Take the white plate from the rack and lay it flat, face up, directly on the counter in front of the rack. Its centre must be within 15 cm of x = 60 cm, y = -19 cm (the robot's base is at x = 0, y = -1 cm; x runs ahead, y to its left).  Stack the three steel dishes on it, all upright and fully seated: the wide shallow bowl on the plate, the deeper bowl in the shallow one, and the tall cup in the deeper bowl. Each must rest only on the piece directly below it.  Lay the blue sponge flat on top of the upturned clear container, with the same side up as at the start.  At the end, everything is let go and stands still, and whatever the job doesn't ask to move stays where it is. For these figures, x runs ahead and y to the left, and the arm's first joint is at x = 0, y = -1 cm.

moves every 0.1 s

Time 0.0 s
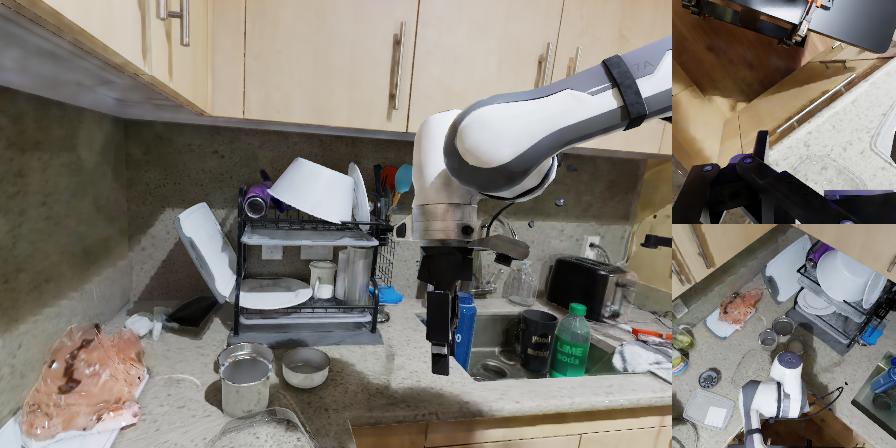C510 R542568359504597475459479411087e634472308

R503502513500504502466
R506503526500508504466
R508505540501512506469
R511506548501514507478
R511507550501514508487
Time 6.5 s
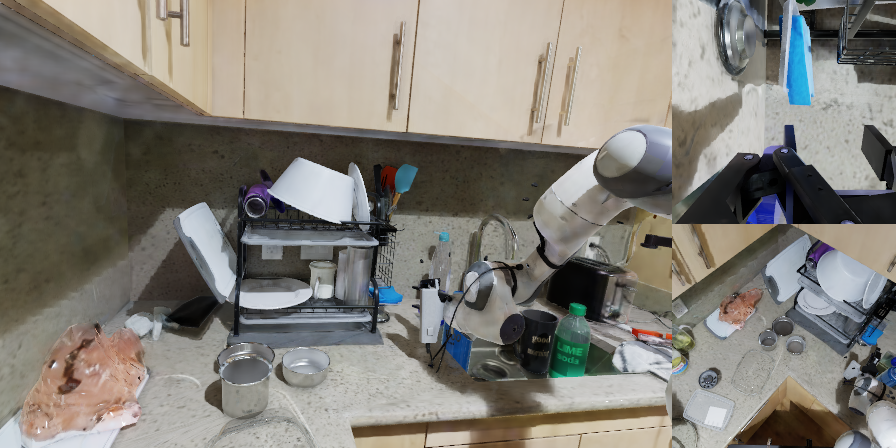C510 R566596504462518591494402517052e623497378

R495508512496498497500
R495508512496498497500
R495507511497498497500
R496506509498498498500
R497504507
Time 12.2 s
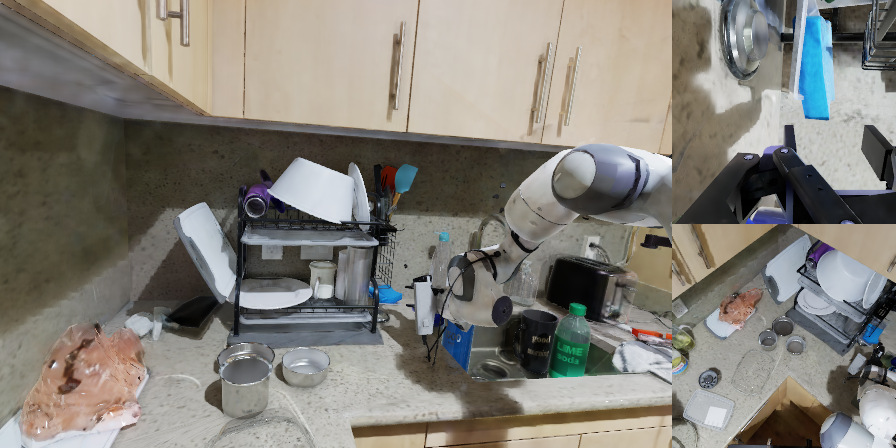C510 R564599514459527587490404525052e610502381

R506499493505503500500
R505497494504502500500
R505496495504502499500
R504496495503502499500
R504496495503502499500
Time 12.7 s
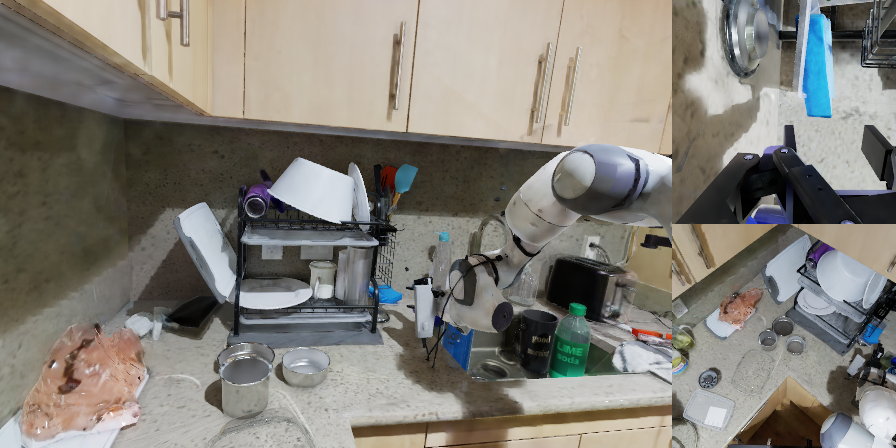C510 R564600513460524588491403522052e610501381

R504496495
R503496496
R503495497
R502495498
R502496499
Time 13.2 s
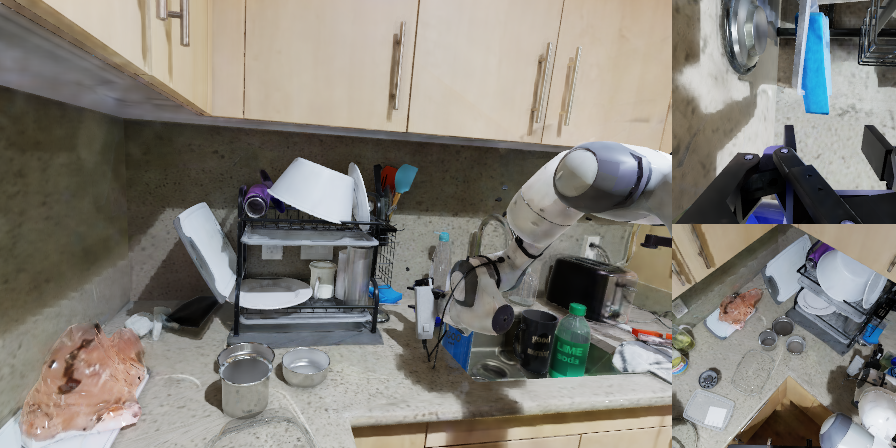C510 R565599512461522589491403521052e610501380

R501498499
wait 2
R500502501
R499501501
R499501501
R499501501
R499501501
R499501501
R499501501
R499501501
hold
R500501501
R500502501
R500502501
R496504507503500501500
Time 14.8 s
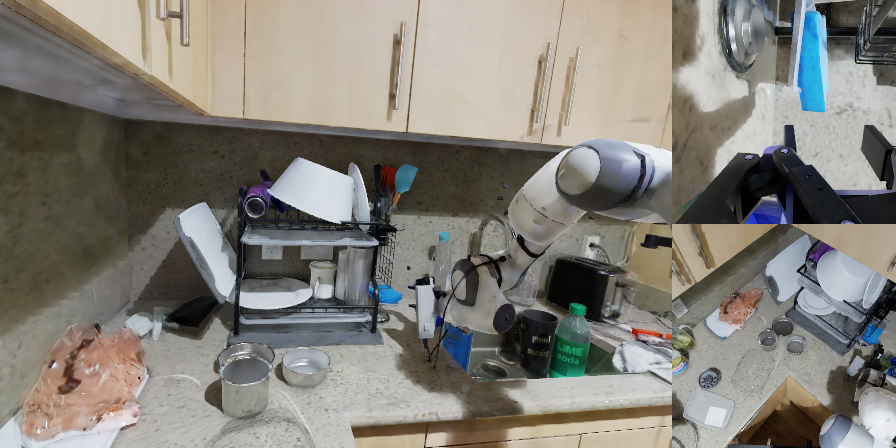C510 R565599512461522589491403521052e610500380

R491506513506500503500
R489508517507500503500
R488510520506500502500
R491508517504500501500
R492505517
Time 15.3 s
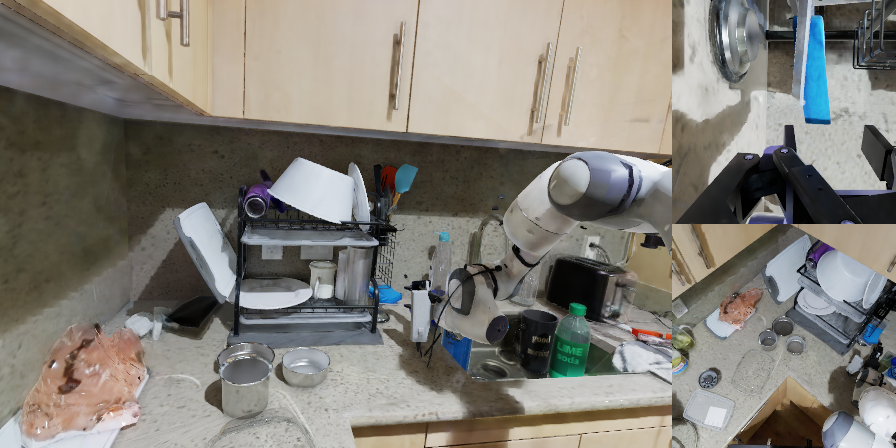C510 R562601515460515590495401514052e610505383

R492502517
R492500516e502513509
R493501513e504512508
R494503512
R496505512
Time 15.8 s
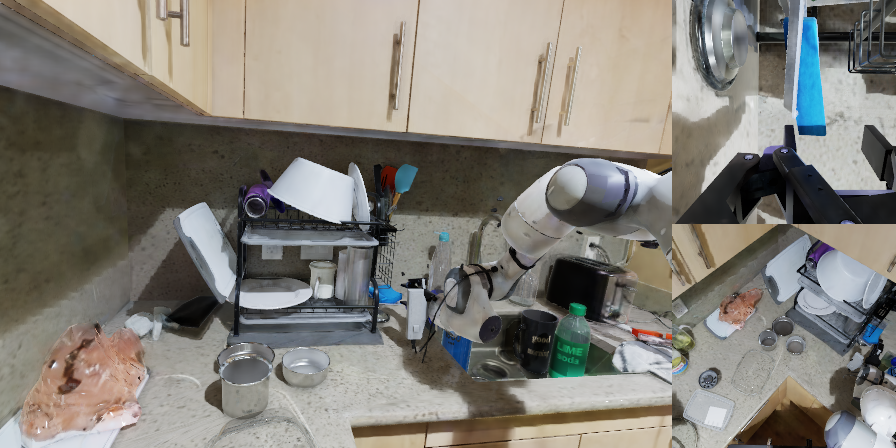C510 R560599519460512591496401512052e611507385

R496505513
R495505512
R496505509
R496506506
R497506505
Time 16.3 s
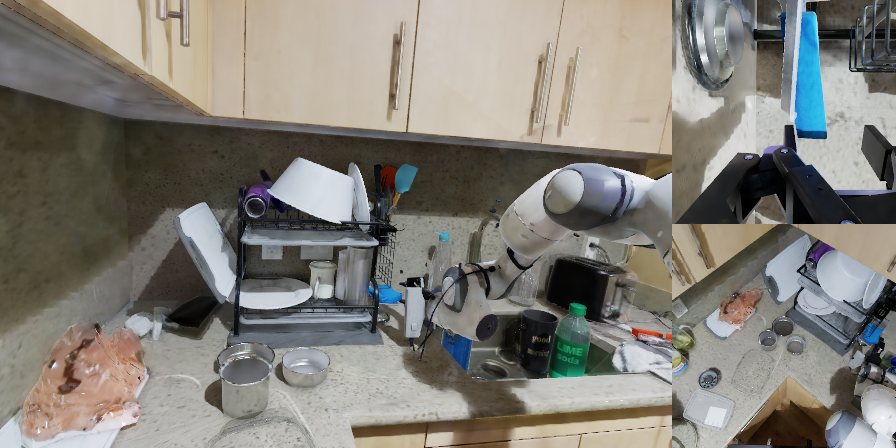C510 R560599521460512591496401511052e611509386

R497506504
R497505503
R497504503
R497503502
R498502501
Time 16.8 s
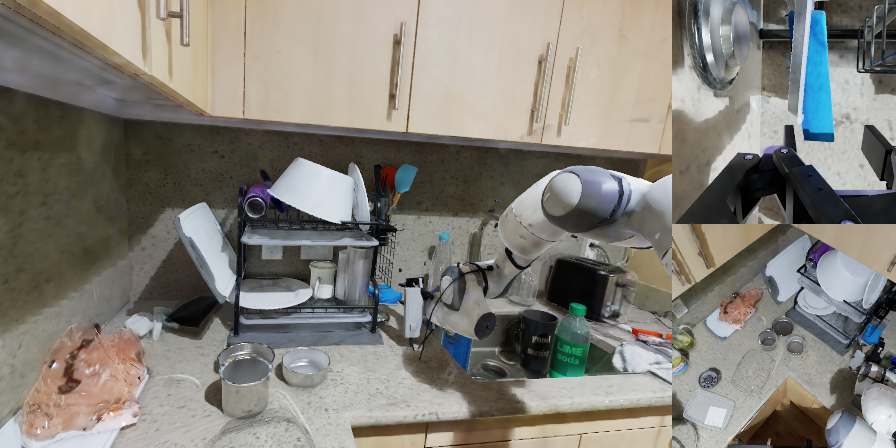C510 R559601522460514591495401513052e611510387

hold
hold
hold
hold
R501499499500500500460
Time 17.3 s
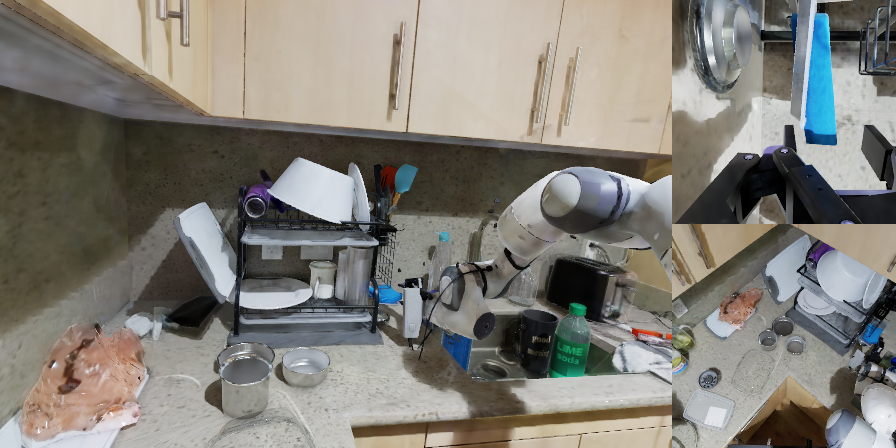C510 R559601523460514591495401513051e610511387

R501499499500500500460
R501499499500500500460
R500499499500500500460
R500499499500500500469
R500499499500500500478
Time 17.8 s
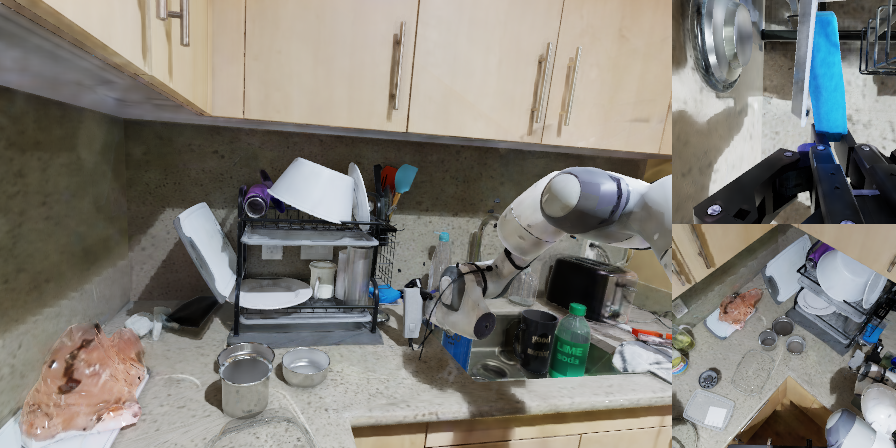C510 R559601523460514591494401513011e610511387

R500499499500500500487
R500499499500500500490
R500499499500500500491
R500499499500500500491
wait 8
R501494499502500501491
R501489499505500502491
R501486499507500503491
R501485498508500504491
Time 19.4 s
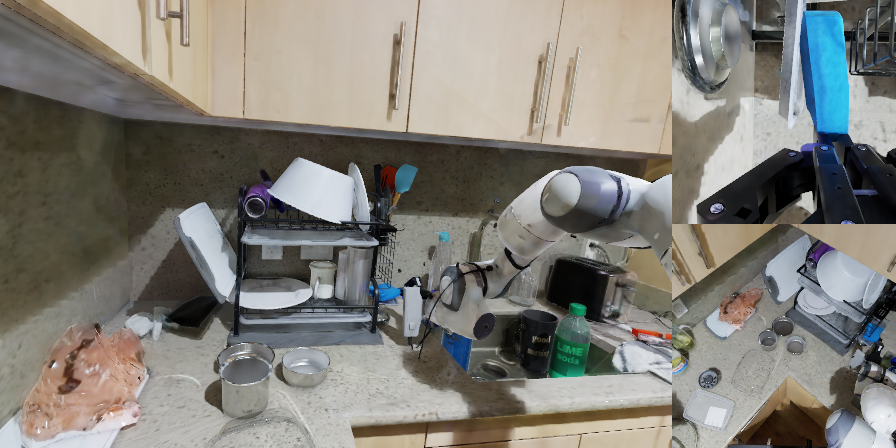C510 R559599523460512591495401511009e610510387

R507489484506500503491
R514493470504500502491e520480488
R520494459e524472483
R524493452502499501491
R523491448501499500491
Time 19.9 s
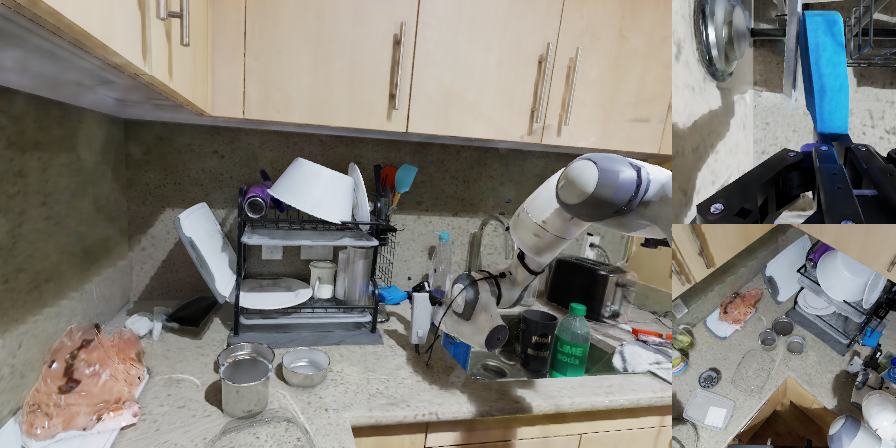C510 R564599514460508591497400508009e615505383

R515490459
R512488458
R511488456502497500491
R514490451502497500491
R512490462502497500491
